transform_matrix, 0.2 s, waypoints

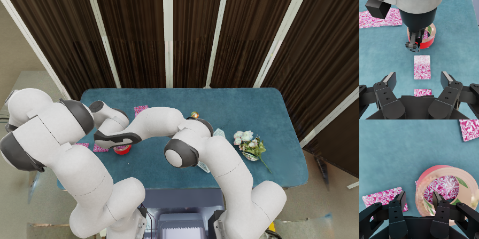R 400 388 48, 0 0 -100, -20 -98 0, 45. L 389 528 172, 4 -54 -84, -100 -7 0, 72. Camera -152 26 1131, 55 0 -83, 3 -100 3
right matrix: 0.980 -0.197 0.002 0.400 -0.197 -0.980 -0.001 0.388 0.002 0.001 -1.000 0.048; gripper: 0.045
left matrix: 0.057 -0.998 0.042 0.389 -0.842 -0.070 -0.535 0.528 0.537 -0.005 -0.844 0.172; gripper: 0.072

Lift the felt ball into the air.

right matrix: 0.981 -0.196 0.000 0.400 -0.196 -0.981 -0.004 0.377 0.001 0.004 -1.000 0.095
left matrix: 0.056 -0.998 0.034 0.389 -0.843 -0.066 -0.533 0.529 0.535 0.002 -0.845 0.172
